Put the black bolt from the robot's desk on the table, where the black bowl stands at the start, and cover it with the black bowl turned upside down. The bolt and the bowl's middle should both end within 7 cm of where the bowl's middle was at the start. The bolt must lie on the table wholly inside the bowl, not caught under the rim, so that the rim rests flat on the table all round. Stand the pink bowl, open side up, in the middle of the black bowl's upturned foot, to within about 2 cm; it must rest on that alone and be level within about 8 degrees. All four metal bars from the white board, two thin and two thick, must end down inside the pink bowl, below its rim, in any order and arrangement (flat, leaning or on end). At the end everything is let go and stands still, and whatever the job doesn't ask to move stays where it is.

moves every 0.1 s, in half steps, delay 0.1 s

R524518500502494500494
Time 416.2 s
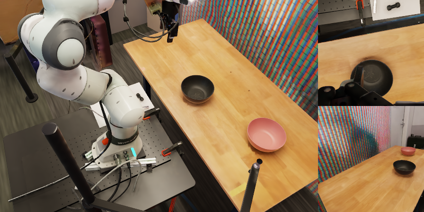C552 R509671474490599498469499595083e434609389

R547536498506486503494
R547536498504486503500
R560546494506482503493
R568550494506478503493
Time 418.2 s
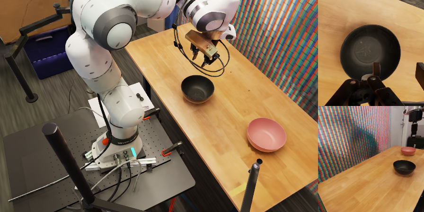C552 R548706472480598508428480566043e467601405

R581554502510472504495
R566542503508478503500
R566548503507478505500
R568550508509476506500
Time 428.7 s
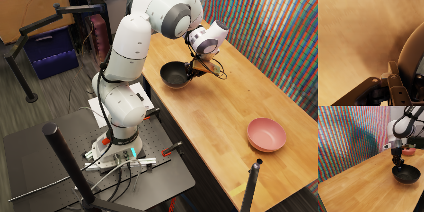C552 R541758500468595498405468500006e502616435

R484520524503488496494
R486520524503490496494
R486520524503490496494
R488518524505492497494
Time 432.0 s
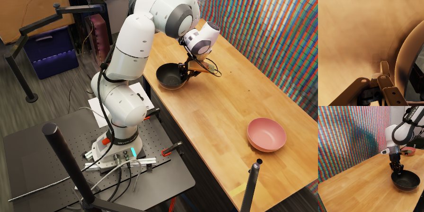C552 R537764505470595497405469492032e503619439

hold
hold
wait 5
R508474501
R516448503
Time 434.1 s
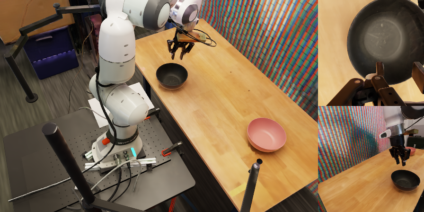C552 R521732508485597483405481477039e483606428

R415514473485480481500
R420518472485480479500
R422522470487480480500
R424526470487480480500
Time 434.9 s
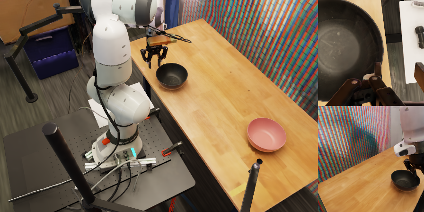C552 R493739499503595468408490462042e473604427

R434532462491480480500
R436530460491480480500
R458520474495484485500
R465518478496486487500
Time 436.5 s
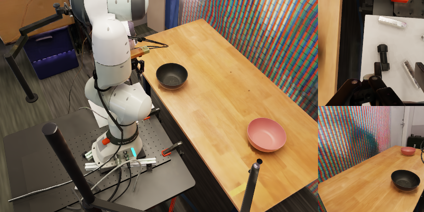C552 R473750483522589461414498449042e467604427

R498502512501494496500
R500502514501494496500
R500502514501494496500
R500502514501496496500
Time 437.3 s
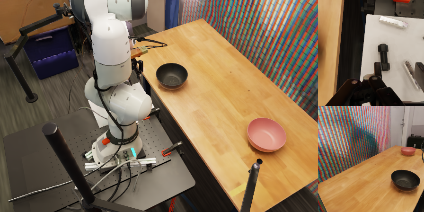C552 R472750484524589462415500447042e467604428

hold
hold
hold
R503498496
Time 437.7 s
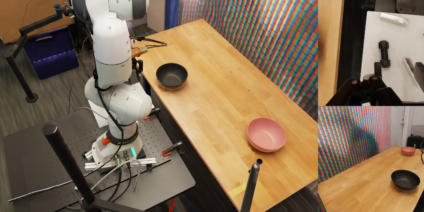C552 R472751485524589461415500447042e468605429

R503498496
R503498496
R503498496
R503498496
R502498498
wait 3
R518514491503496507500
R534530482504494513500
R539552472505490517500
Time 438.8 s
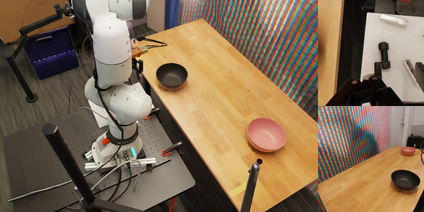C552 R473751484523589461415499447042e468605429

R538570466506488521500
R526576466507488519500
R516576468507488517500
R509570473506490513500
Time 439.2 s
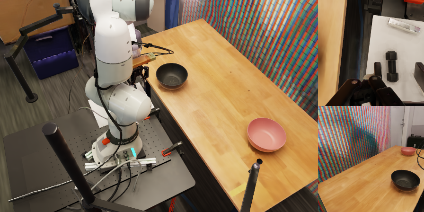C552 R479760480518591464417494444042e472606431

R504564476504492511500
R503556480505494509500
R501552484503498507500
R500544488
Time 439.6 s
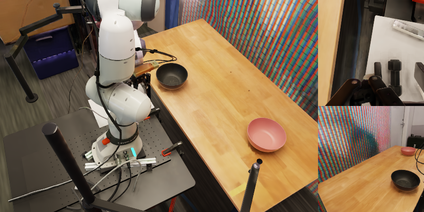C552 R481768477516592465420491441042e476608436

R498538489
R495530493
R494524497
R494518499
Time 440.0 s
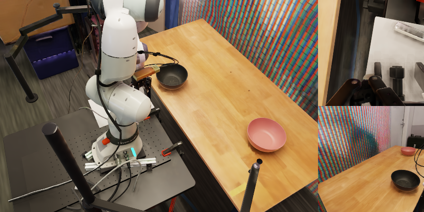C552 R481772475515592464419491441042e479610439

R494516501
R493512503
R495512503
R495510503506500503460
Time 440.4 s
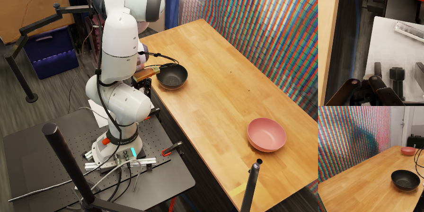C552 R481773475515592464419491442042e479611440

R495508503506500503460
R493508503506500503461
R493508503504500503471
R494508499504500501479
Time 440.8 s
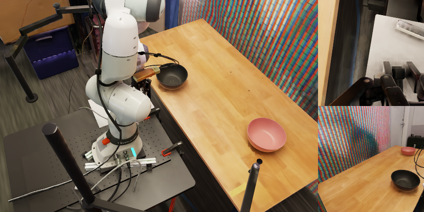C552 R481773476515592465419491441020e479611440

R494508499504500501480
R494508499504500503480
R494508499
R494508499
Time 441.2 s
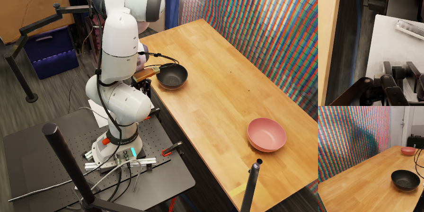C552 R481773476515592465419491441020e479610439

R494508499
R494508499
R494492501
R493476505
R491458507
R490440508
R490416508
R493398505
R496414497
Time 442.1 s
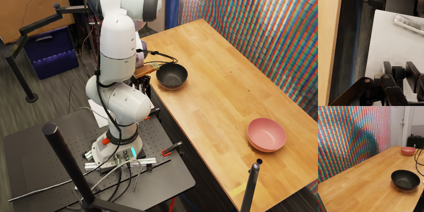C552 R479766479514593466419491442020e475608435

R499438492
R498464486
R497482481
R495490481
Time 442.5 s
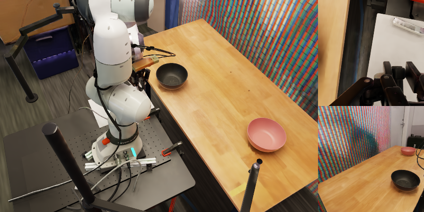C552 R480759480515593467419492441020e471605428

R496490487
R497492493
R500492498
R500496500
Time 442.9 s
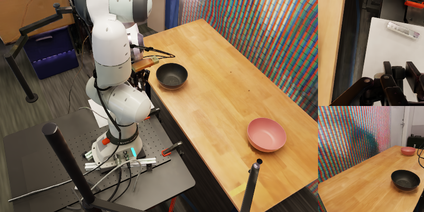C552 R479758478514593466420491441020e470604426

hold
hold
hold
hold
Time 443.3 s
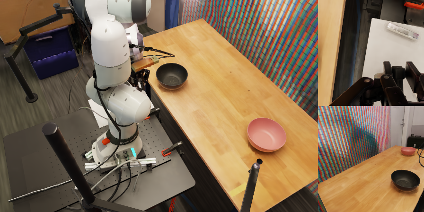C552 R479758478514593466420491441020e469604425

R514476500498508500490
R526452501498516500490
R563428501500528500490
R595414504502536498490
R609422503502540498490
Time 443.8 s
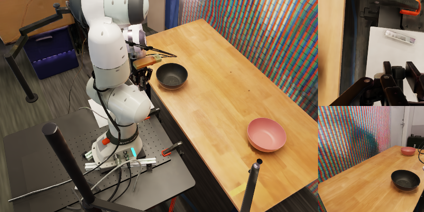C552 R485751477510593464413490451020e467603421

R609438503502538498490
R597454503500536500490
R591466504500536500490
R591474504500536502490
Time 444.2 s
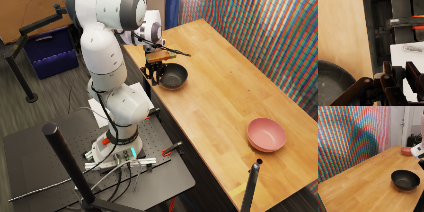C552 R501742476504593463406492468020e467602415

R588478505500536502490
R592486506500536502490
R594492508498538502490
R592500510498538502490
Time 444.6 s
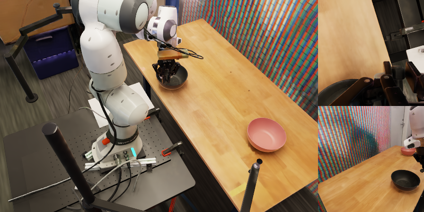C552 R514738474498593464402492484020e470602416

R594510510498538502490
R598518509496540501490
R596524509496540501490
R598536509496540501490
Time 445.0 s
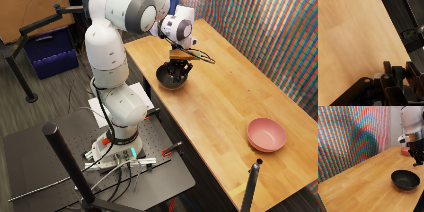C552 R527737474491594466400491501020e477603419

R598546509496540501490
R598554507494538501490
R592568508494538501490
R586582509494538501490
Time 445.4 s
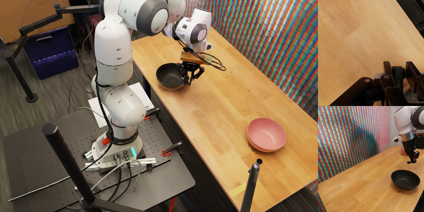C552 R539742473485593468402490518020e487606423

R573586511496536499490
R561592513496532499490
R549590513498528498490
R540584513498524498490
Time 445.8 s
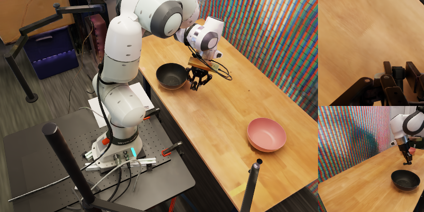C552 R547751473479593469406490532020e497611428

R530566511498518498490
R527558509496512497490
R523552508496510497490
R521550508497508495490
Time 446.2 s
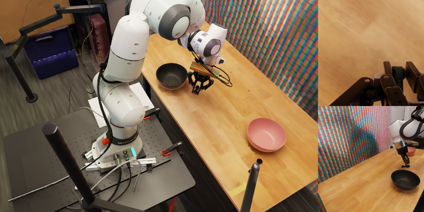C552 R549758474477593470408489537020e502614431

R521548506497506495490
R520546503497506495490
R520544501497506495490
R520544501497504495490
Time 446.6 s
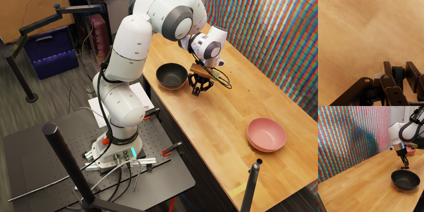C552 R549761474477593471408489538020e504616433

R520544501497504495490
R520540501497504495490
R518534499497504495490
R518528499497504495490
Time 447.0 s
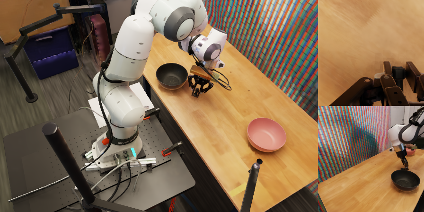C552 R549763475476593471408488538020e505617434

R518524499497504495490
R518524499497504495490
R518524499497504495490
R516522499497502495490
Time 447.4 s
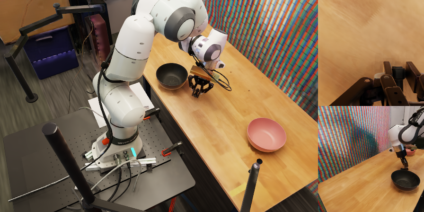C552 R550764475476593472409489540020e506618434

R513518498
R508510499
R504502501
hold
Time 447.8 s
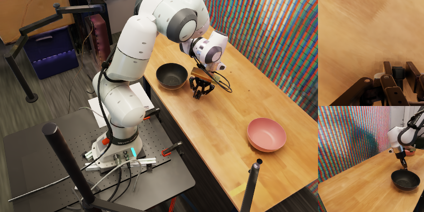C552 R552767475477593471409491540020e507619435

hold
hold
hold
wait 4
R498498498500500500514
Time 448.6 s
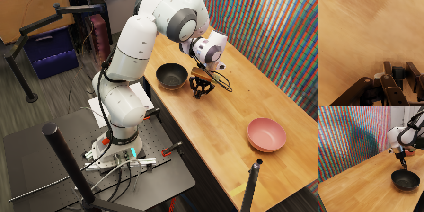C552 R552767475478593470409491540020e507620436

R498498498500500500514
R498498498500500500514
R498498498500500500507
hold
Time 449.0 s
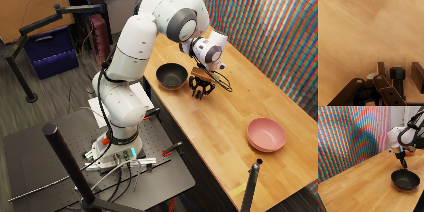C552 R552767475478593470409491540034e507619435

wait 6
R498472500
R496446499
R485412518516504503500
R472388534530508505500
R452380553543510510500
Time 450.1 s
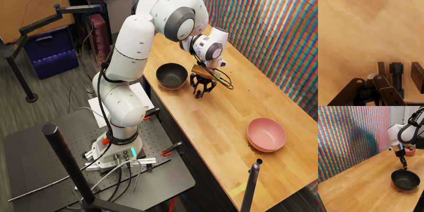C552 R552759477479594475409490541034e503616432

R443384559549512511500
R440400563549510509500
R442416565547510508500
R447434558540508505500
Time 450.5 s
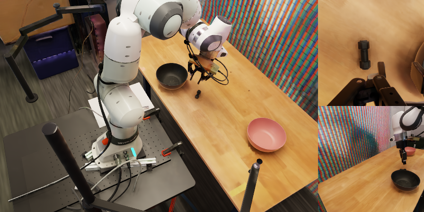C552 R546744487474596498412477543034e493608425

R455448551534506504500
R470466533524504502500
R482480521516502503500
R492490511510502502500
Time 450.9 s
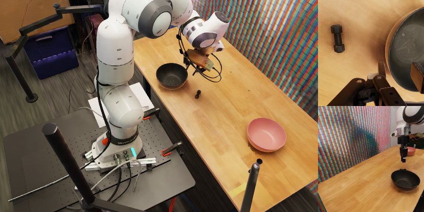C552 R541738492473596509414472542034e487605421

R494496509508502501500
R496498510508500503500
R494496511508500503500
R496496510506500501500
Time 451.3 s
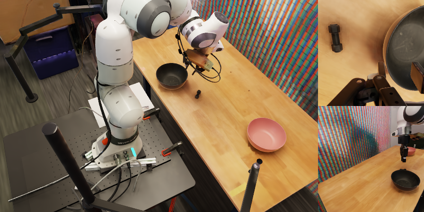C552 R540737493472595511414470542034e486605421

R499496506
R499498504
hold
hold
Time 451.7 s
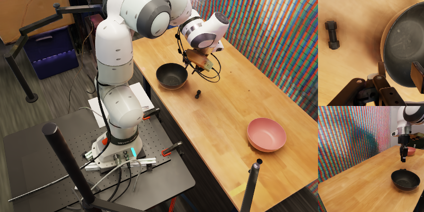C552 R540737494472595513414469541034e486605421

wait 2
R498526500
R498554500
R493582503
R489602506
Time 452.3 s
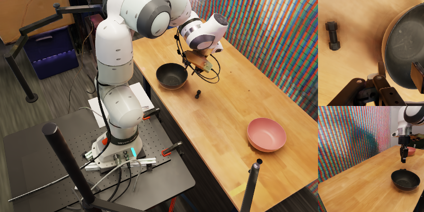C552 R540741493474596513414471541034e488606422

R490592508
R487590514
R484586520
R482580521
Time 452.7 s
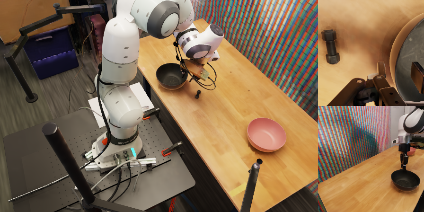C552 R538753493473596513414470542034e494609426

R482576521
R485562518
R489550514
R494534513
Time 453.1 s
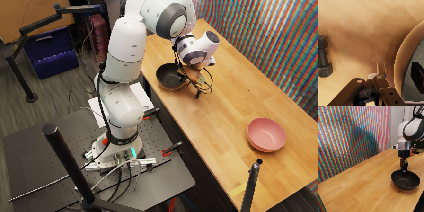C552 R535762494473595513414470542034e499612429

R498522512
R500514512
R500510512
R500510512500500502466
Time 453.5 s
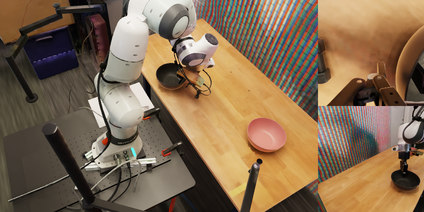C552 R535764495473595513414470541034e500613430

R502508511500500502466
R505506505500500502469
R506504501500500502479
R504502499500500502489
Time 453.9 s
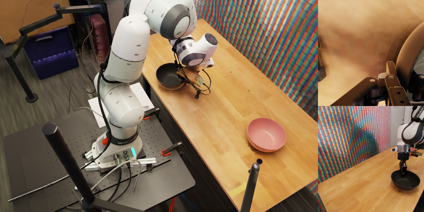C552 R535765496472595513414469541007e501614431

R502500498500500500493
R501500496500500500494
R501500496500500500494
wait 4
R503472496492500486494
R505442495486500473494
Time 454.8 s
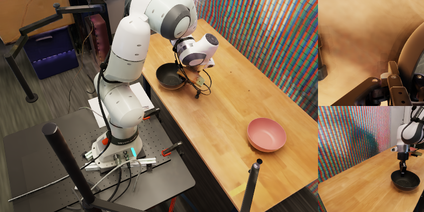C552 R535764496472595513414469541006e499613431

R508418491479500458494
R506400487476502449494
R504396478475502445494
R505398472477502443494
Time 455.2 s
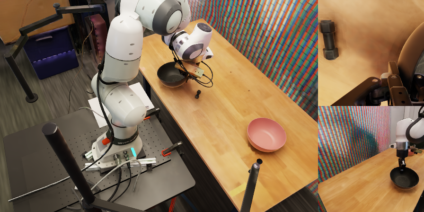C552 R538755497492600501410492542006e492609429

R512404466477504443494
R517408460477504445494
R522412457477504445494
R528412456477504443494
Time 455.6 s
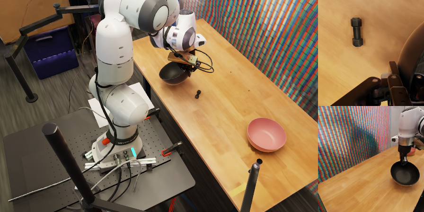C552 R542744493518598489411521540006e482605424

R530416456477504443494
R532420457477504443494
R534424459477502443494
R535426461478500441494
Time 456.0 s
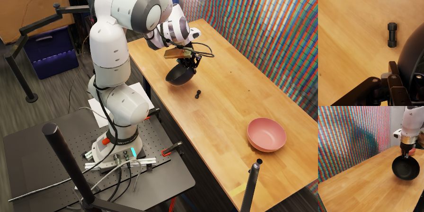C552 R547734487542588477420548536006e478603421

R536428466480500442494
R538430468480500440494
R538438470480498440494
R539444474480498440494
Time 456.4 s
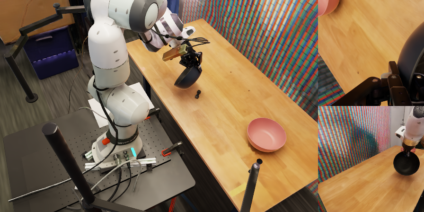C552 R554726481563570466436572528006e476603421

R534456478480498440494
R532466481480496442494
R528476489480496442494
R525482494480494442494
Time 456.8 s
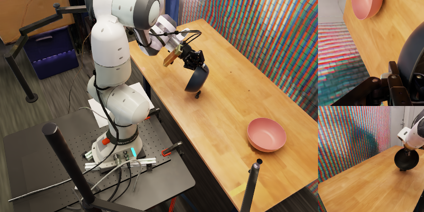C552 R559721475579545458458589518006e478605426

R522488502482494442494
R518494511482494442494
R515504519482492442494
R510512526481492444494
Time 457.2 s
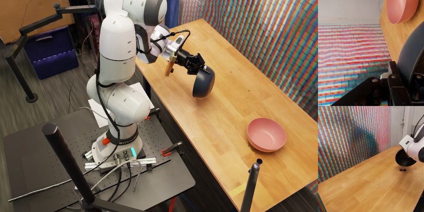C552 R562720472587517454483598505006e483611438

R507524530483492446494
R505530531484492451494
R507530530489492458494
R507526530492492466494
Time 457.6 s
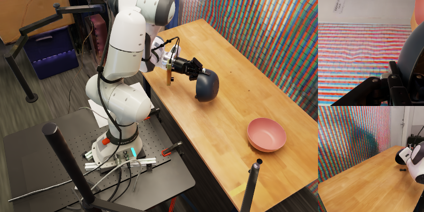C552 R562724472589491454506600492006e489621452

R507520528497492473494
R505514527498492475494
R503512527500492478494
R501512527499492480494
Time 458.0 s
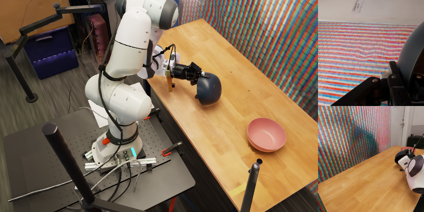C552 R562727472587479455517598487006e492631461

R502510525501492484494
R502504525502492488494
R502498523506492491494
R502494523507490493494
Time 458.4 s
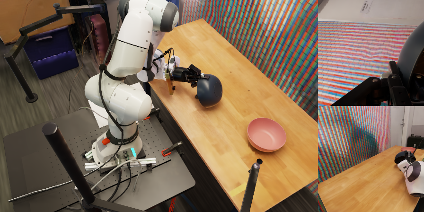C552 R562730472586474456521596484006e493636465

R502492521507490493494
R502492521507490495494
R501494516505492497494
R500496512502496498494
